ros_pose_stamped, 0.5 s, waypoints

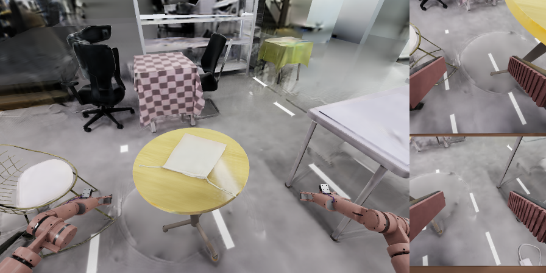R 586 -460 27, 76 -1 -65, 0 -100 2, 81. L 571 453 11, 74 2 -68, 2 -100 -1, 81. Base. Camera 56 0 740, 79 0 -61, 0 -100 0
right_pose: {position: {x: 0.5862, y: -0.4600, z: 0.0273}, orientation: {x: 0.908, y: 0.003, z: 0.419, w: 0.007}}
right_gripper: {position: 0.0814}
left_pose: {position: {x: 0.5707, y: 0.4530, z: 0.0105}, orientation: {x: -0.915, y: -0.006, z: -0.402, w: 0.008}}
left_gripper: {position: 0.0814}
base: {forward: 0.0000, left: 0.0000, turn_left: 0.000}

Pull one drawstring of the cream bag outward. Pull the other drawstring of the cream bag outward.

left_pose: {position: {x: 0.5707, y: 0.4530, z: 0.0104}, orientation: {x: -0.916, y: -0.006, z: -0.401, w: 0.008}}
base: {forward: 0.0219, left: 0.0128, turn_left: -0.010}
